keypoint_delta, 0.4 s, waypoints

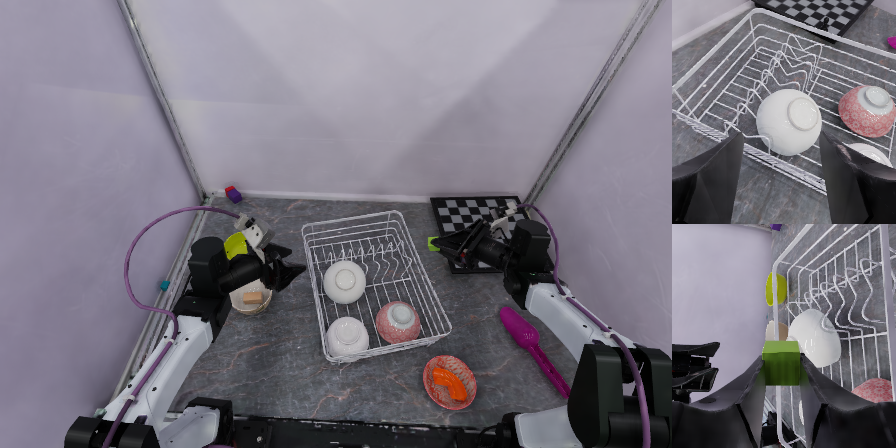R 246 651 499, -65 25 72, 40 92 5, 24. L -95 632 440, 80 13 59, 60 -9 -80, 56. Camera 885, 0 76 65, 100 0 0

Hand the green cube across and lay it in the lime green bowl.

R399535534450454419415432413 L576539566516476414558467446
